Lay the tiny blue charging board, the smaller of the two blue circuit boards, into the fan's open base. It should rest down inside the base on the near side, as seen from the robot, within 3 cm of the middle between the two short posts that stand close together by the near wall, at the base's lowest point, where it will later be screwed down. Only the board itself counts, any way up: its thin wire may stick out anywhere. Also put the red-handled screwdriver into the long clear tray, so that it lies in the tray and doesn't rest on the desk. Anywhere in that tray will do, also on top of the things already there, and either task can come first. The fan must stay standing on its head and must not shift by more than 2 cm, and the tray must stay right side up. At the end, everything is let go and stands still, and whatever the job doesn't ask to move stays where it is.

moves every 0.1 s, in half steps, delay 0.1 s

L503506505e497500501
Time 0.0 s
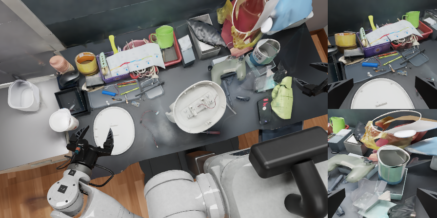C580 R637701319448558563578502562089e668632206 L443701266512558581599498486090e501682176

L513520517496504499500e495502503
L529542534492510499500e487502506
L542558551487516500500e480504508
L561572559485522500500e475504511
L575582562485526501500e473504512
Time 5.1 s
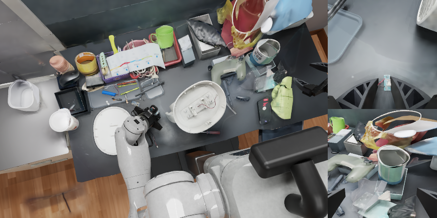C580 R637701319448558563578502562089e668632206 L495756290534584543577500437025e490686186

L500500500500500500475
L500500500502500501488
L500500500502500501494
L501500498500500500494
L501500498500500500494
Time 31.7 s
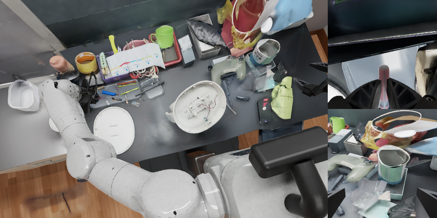C580 R637701319448558563578502562089e668632206 L425754306526596513491489599013e451661239

hold
hold
hold
L501500498500500500514
L501500498502500501510
L498498499502500501507
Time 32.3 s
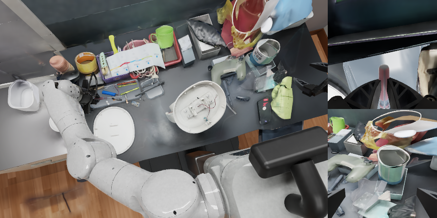C580 R637701319448558563578502562089e668632206 L425754306526596513492489599022e451661239

L496498499
hold
hold
L499454496
L499410491
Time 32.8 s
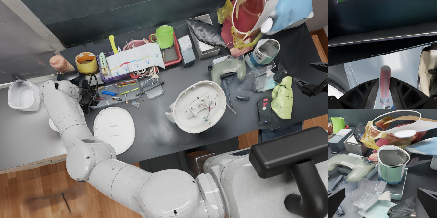C580 R637701319448558563578502562089e668632206 L426751306527596513491489599022e449659235

L501396471499502502514
L510402455499502502514
L516406444499502502520
L516408444497502501513
L508448463497502501507
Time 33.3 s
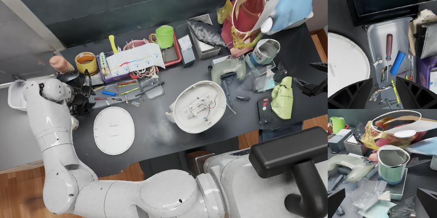C580 R637701319448558563578502562089e668632206 L429724297527595514491489599046e442651219

L499486483
L502504494e503508497
Le504510499
L504504499
L503504497
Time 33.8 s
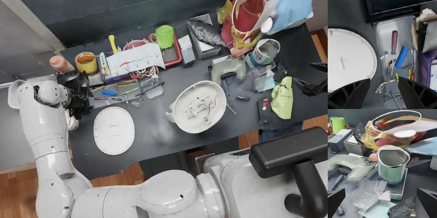C580 R637701319448558563578502562089e668632206 L429722296526596513491489599046e441648215

hold
hold
hold
hold
hold
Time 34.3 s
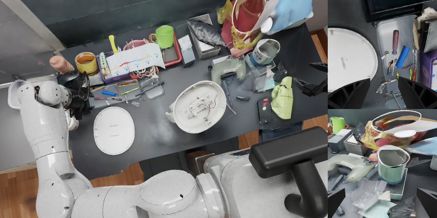C580 R637701319448558563578502562089e668632206 L429723295526596513491489599046e441648214

hold
hold
hold
hold
hold
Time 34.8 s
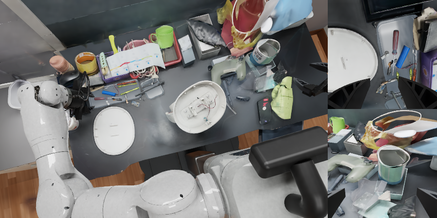C580 R637701319448558563578502562089e668632206 L429723295526596513492489599046e441648214

hold
hold
hold
hold
hold
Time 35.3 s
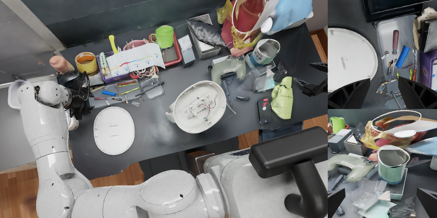C580 R637701319448558563578502562089e668632206 L429723295526596513492489599046e441648214

hold
hold
hold
hold
hold
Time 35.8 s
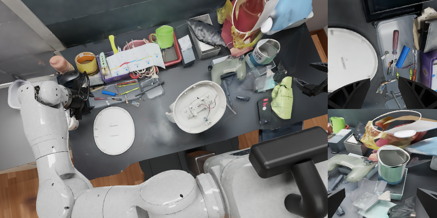C580 R637701319448558563578502562089e668632206 L429723295526596513492489599046e441648214

done
